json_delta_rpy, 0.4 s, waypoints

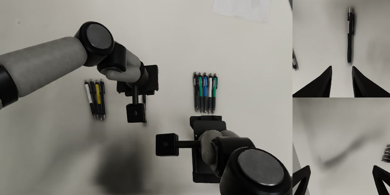R 296 -182 145, -2 -1 -100, 100 -1 -2, 89. L 464 -46 99, 1 -19 -98, -1 98 -19, 29. Camera 247 -53 651, 34 0 -94, 1 -100 0

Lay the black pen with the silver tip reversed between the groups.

{"done": true}
